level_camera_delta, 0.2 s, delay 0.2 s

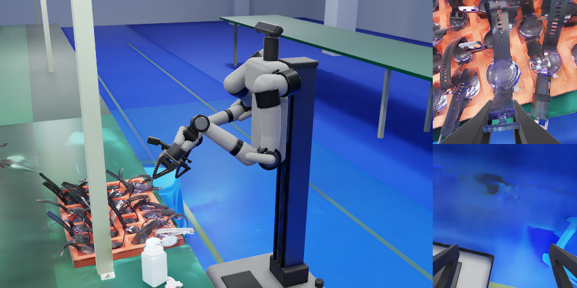R -202 919 2132, -47 82 -32, -54 2 84, 89. L -218 728 1665, -65 72 -25, -13 22 97, 19. Base. Camera 834, 0 34 94, 100 0 0

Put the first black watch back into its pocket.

R500500500500500500499 L494514494500501500481 B500500500
